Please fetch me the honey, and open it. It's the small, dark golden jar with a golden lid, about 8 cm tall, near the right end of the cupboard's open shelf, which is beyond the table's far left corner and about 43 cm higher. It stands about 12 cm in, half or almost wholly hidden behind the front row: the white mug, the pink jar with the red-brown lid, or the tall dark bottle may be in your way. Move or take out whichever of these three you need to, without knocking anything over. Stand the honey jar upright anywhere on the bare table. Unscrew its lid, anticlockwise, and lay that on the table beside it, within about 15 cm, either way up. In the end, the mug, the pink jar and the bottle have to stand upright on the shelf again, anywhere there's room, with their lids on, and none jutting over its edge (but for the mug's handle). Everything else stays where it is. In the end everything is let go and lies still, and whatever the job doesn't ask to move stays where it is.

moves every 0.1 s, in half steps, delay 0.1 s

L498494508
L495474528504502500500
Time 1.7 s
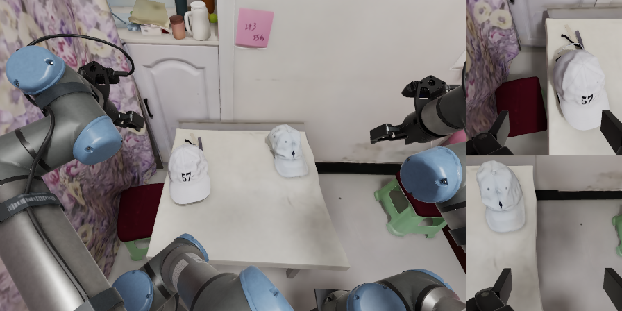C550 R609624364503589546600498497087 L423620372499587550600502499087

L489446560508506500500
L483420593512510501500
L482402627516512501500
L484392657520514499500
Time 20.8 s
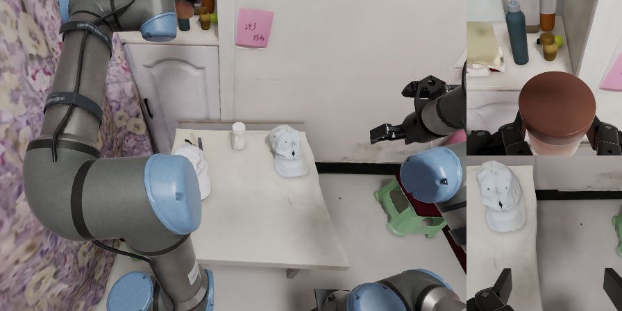C550 R609624364503589546600498497087 L462567457504557582600500496056

L505490488
L500496498
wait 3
L504510504498498500490
L517548517494494498490
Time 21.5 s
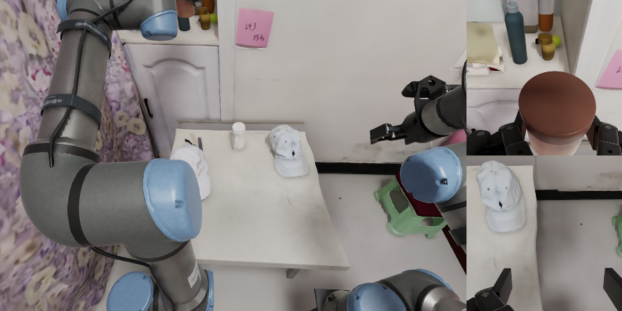C550 R609624364503589546600498497087 L463566455504557582600500496056

L540604536490488494490
L566664549484482491490
L592712550482478491490
L614752538480472493490
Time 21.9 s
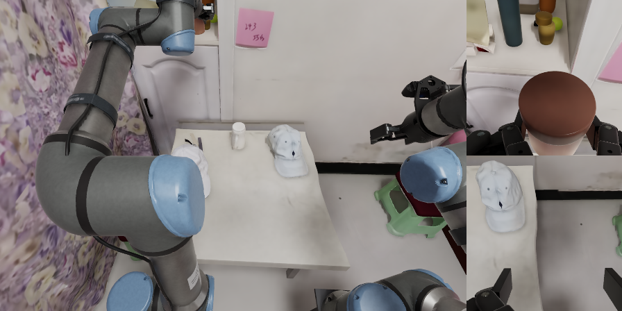C550 R609624364503589546600498497087 L471586462499563578600496504056

L633782514480468495490
L590688500486478497490
L593696478490478500490
L604722453494474504490
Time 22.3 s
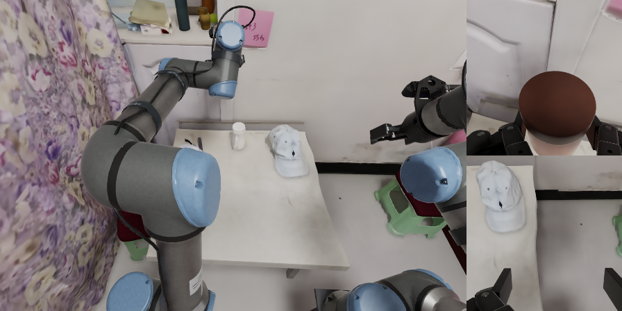C550 R609624364503589546600498497087 L490628464489570570598494521056

L596700453494478504490
L587688432498478506490
L587698406502476506490
L578676414502480506490
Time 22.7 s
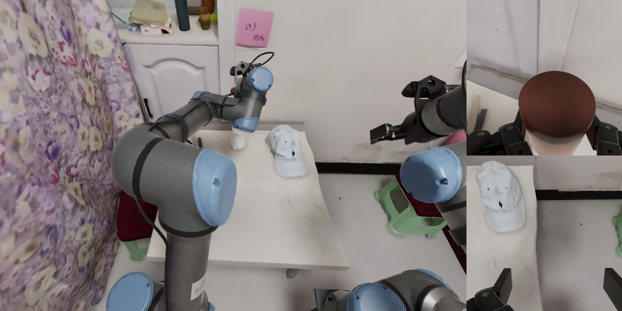C550 R609624364503589546600498497087 L510670451475572565593498538056

L561654403506482508490
L554652384510482510490
L564690339515480513490
L539650352517484511490
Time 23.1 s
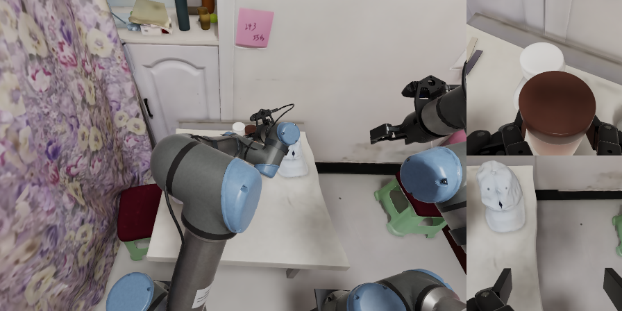C550 R609624364503589546600498497087 L521700430463566565587501549056

L524614373518488509490
L513580402514492507490
L505546438510496504490
L499520472
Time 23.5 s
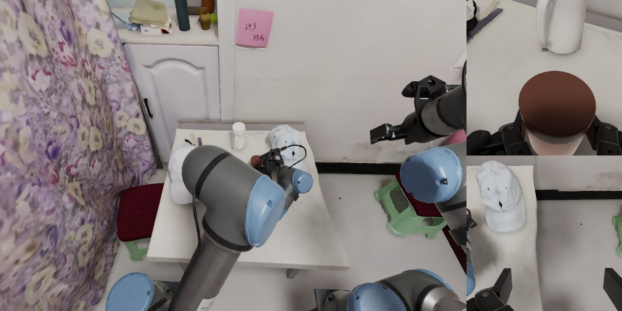C550 R609624364503589546600498497087 L525715412457558569585500553056

L498506494
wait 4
L500504500
L500504500
L500506500
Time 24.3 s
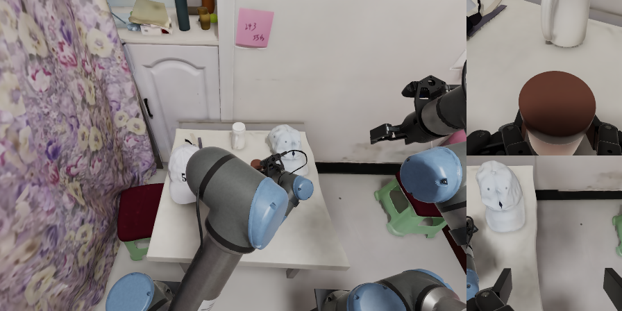C550 R609624364503589546600498497087 L525717410456557569584500554056

hold
L500506500
L500504500
L500506500
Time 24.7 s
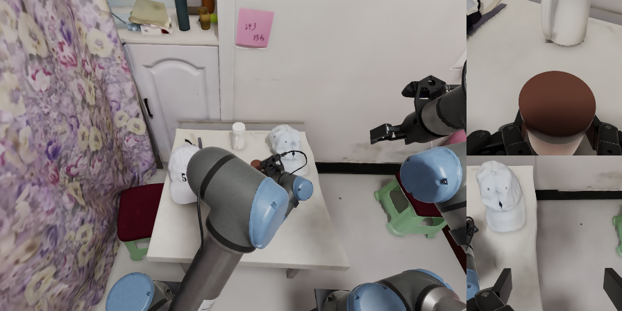C550 R609624364503589546600498497087 L525718410456557569584500554056

L500504500
L500506500
L500500500
hold
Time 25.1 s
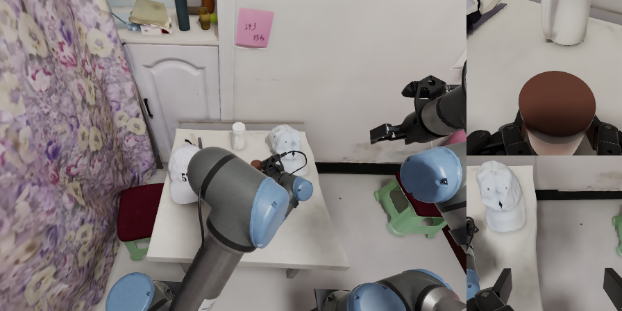C550 R609624364503589546600498497087 L525718410456557570584499554056

L500498500
hold
hold
L500498500500500500528
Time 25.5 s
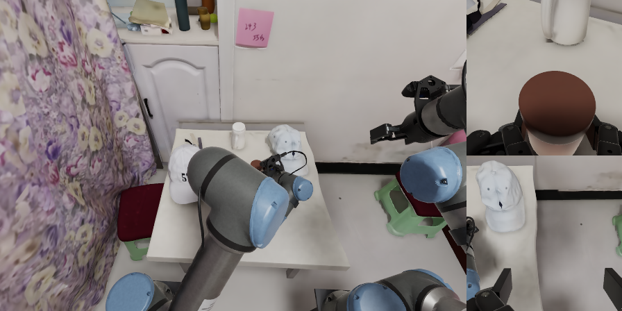C550 R609624364503589546600498497087 L525718410456557569584500554056

L500498500500500500528
L509488486500500500528
L517476473500500500521
L532456450500500500507
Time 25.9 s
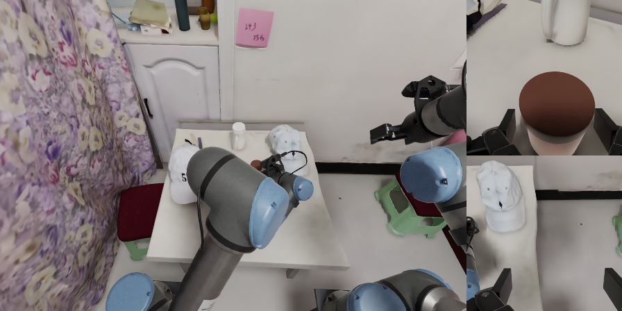C550 R609624364503589546600498497087 L525717409456557569584500554080

L541444436
L520422469504506502500
L492410510506512502500
L459408558506516504500
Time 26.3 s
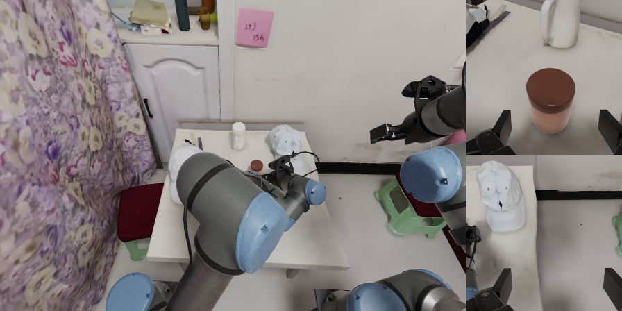C550 R609624364503589546600498497087 L530706402457556571585500552084

L450414574506516504500
L442418585506518504500
L444418583508518502500
L444418583506518502500
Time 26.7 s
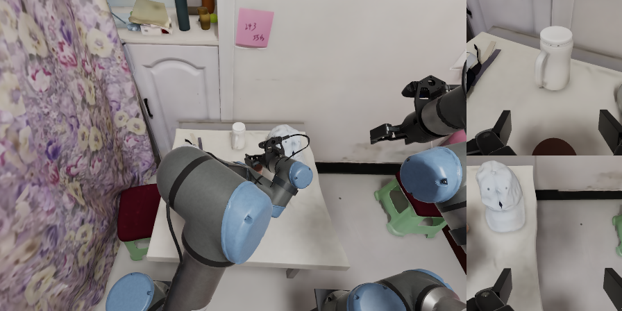C550 R609624364503589546600498497087 L521690415464552577590500543084

L444420583508516502500
L444418585508518504477
L444418585508518502477
L444416585506518502478
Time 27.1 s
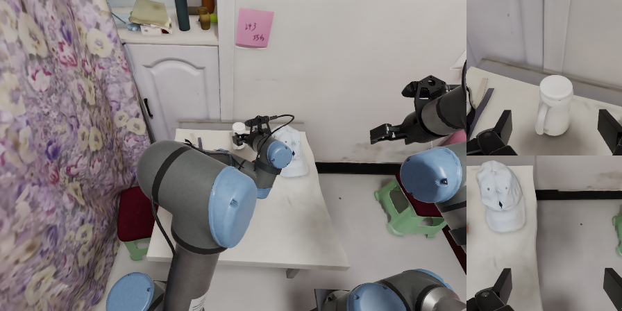C550 R609624364503589546600498497087 L511675431472548583595500532074

L444416583508516502495
L444416583508516502500
L444416585508516502500
L444416585508518500500
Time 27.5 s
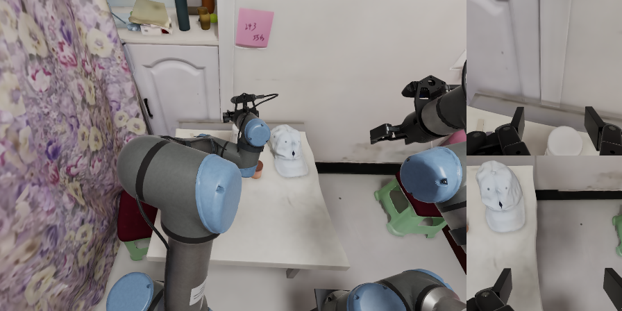C550 R609624364503589546600498497087 L501660446480544588598500522061

L446418585508518500500
L446418583508518500500
L446416585508516502500
L444418583508516500500
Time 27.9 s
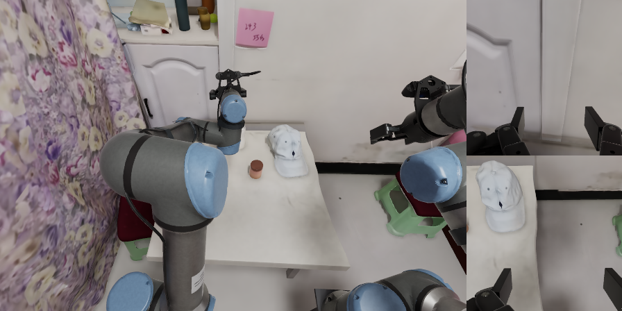C550 R609624364503589546600498497087 L490643464491539592600500510061

L444416585508518500500
L444422585506518500500
L444422585506518500500
L444422585506516500500
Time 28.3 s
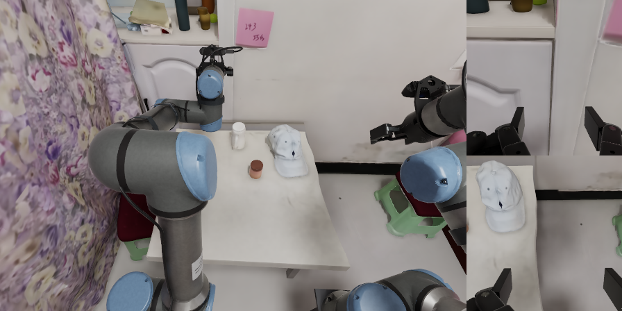C550 R609624364503589546600498497087 L481629477500535594600500500061

L444422585508518500500
L446422585508518500500
L444424583508518498500
L446426581506516498500
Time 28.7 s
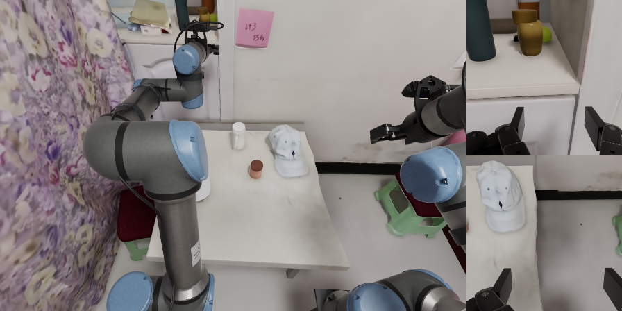C550 R609624364503589546600498497087 L471614493511530595599500489061

L446428579506516498500
L461444564504512500500
L470460549504510500500
L487484523
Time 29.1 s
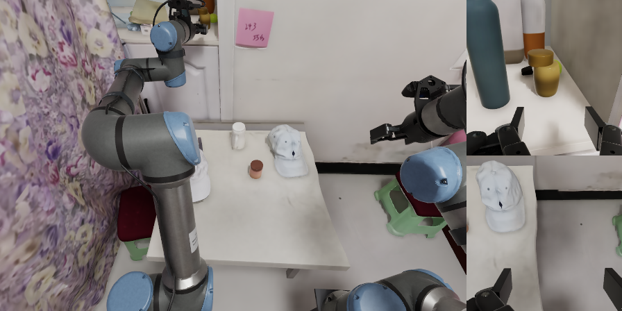C550 R609624364503589546600498497087 L462601506520526594598500479061

L494496510
L500506500
L500504502
hold
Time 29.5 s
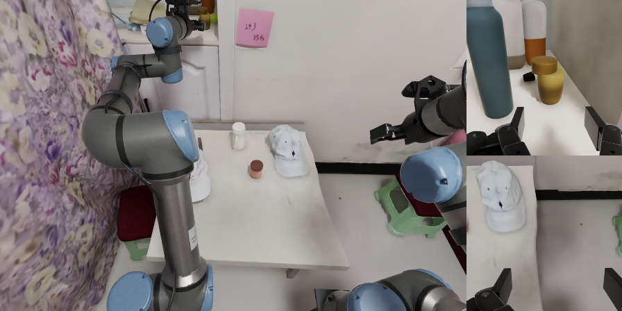C550 R609624364503589546600498497087 L461600508521526594598500478061

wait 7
L502500508
L505502528
L509506559
L514510581
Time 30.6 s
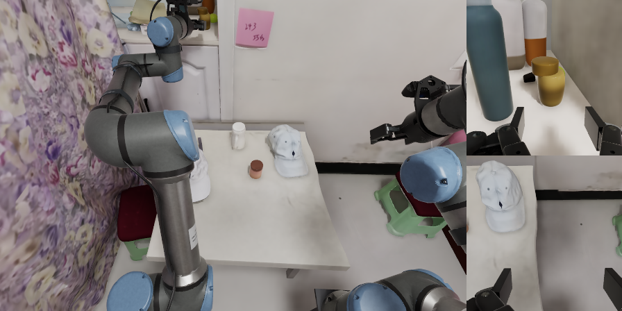C550 R609624364503589546600498497087 L461600511521526594598500478061

L518518593
L522524593
L522530587
L523530573
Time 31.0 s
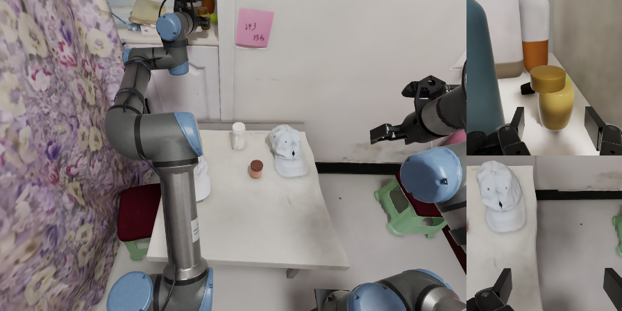C550 R609624364503589546600498497087 L464604527521526594598500478061

L519528553
L515520531
L507512514
L502504504
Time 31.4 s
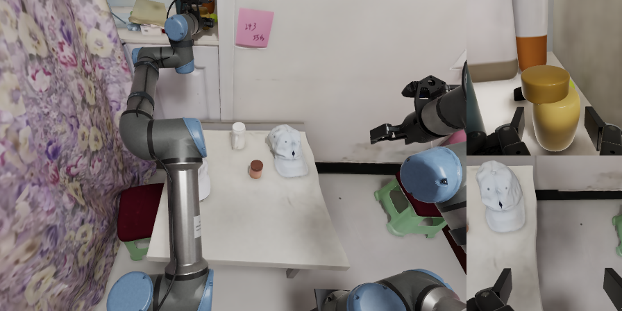C550 R609624364503589546600498497087 L467608536521526594598500478061

hold
hold
hold
L502502506
L503504512
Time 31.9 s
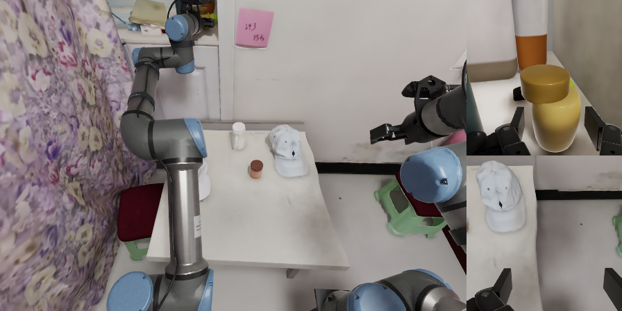C550 R609624364503589546600498497087 L467609537521526594598500478061

L505504518
L505504518
L503502512500500500460
L502502504500500500460
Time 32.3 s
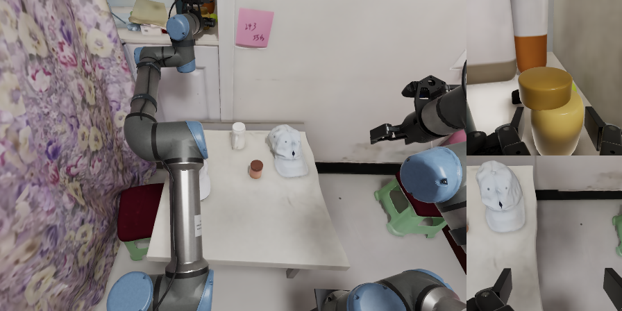C550 R609624364503589546600498497087 L468609539521526594598500478060

L500502500500500500460
L500500500500500500460
L500500500498500500460
L500500500498500500460
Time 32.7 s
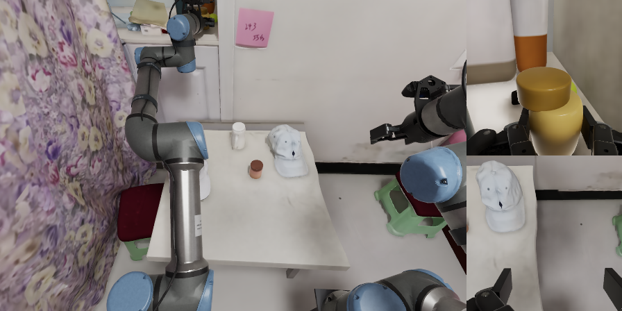C550 R609624364503589546600498497087 L468609540521526594598500478049

hold
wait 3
L498488494
L499474488
L492456462
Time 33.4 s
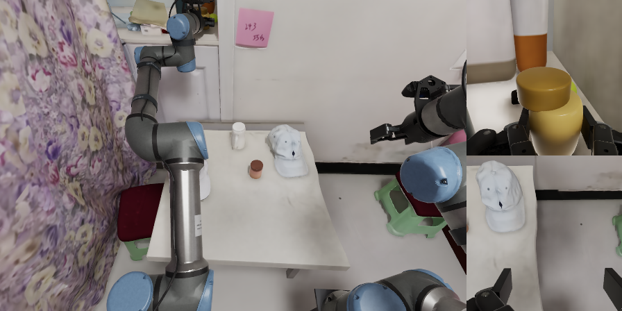C550 R609624364503589546600498497087 L468609539521527594598500478049

L485442437
L480438417
L478436413
L478438411
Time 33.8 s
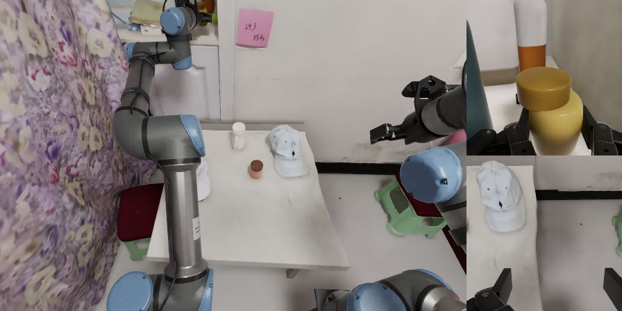C550 R609624364503589546600498497087 L466600529521527594598500478049

L478438411
L484436409
L488436407
L507432402
